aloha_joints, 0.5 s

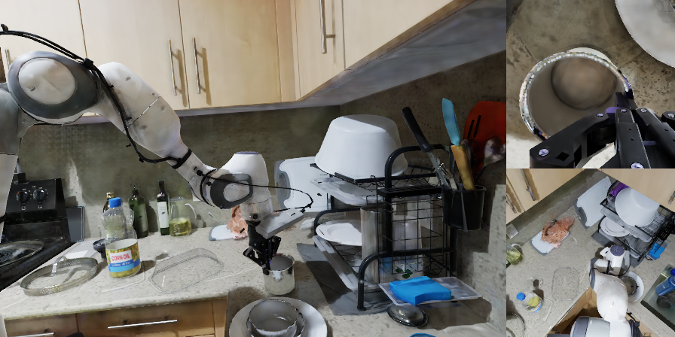R joints -10 18 -2 -120 1 144 -99, 601 -116 74, 11 -1 -99, -99 7 -11, 3. Camera 88 -642 457, 68 73 -12, 72 -69 -8
[-0.169, 0.320, -0.026, -2.089, 0.021, 2.522, -1.720, 0.03]

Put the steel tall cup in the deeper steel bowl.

[-0.172, 0.294, -0.029, -2.086, 0.017, 2.492, -1.727, 0.00]
